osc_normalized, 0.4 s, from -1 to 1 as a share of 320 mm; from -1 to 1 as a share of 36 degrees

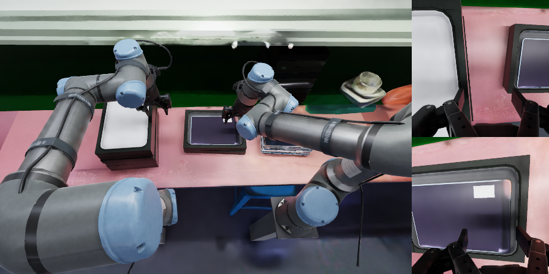R 392 -111 119, 1 18 -98, -3 -98 -18, 71. L 384 212 212, -1 -10 -99, 0 -99 10, 71. Camera -135 44 943, 48 -3 -87, -3 -100 2

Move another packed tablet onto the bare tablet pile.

[-0.001, -0.001, -0.001, 0.000, 0.000, 0.000, -0.60, 0.027, -0.340, -0.148, -0.075, 0.000, -0.038, -0.60]
